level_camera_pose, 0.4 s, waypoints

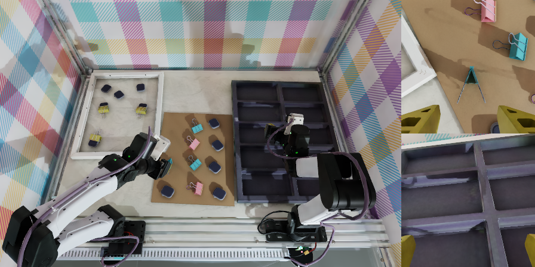R 317 879 543, 3 45 89, 99 8 -8, 93. L -150 847 386, 29 83 48, 85 1 -52, 48. Camera 960, -1 86 51, 100 1 0
R579720386503545589599508492093 L462712346529583548585501448048

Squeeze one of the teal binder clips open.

L466724351532581549584500446048
